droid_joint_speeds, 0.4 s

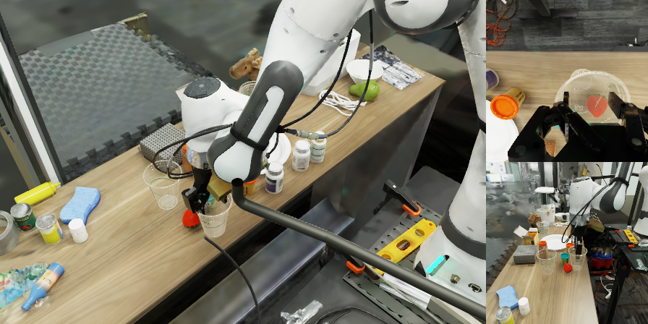R joints 30 29 0 -128 -2 157 31, 466 270 87, 0 -1 -100, -1 100 -1, 57. Camera -88 680 912, 52 -48 -70, -68 -73 0

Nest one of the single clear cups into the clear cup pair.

[-0.07, -0.47, -0.02, -0.02, 0.04, -0.44, -0.12, 0.31]
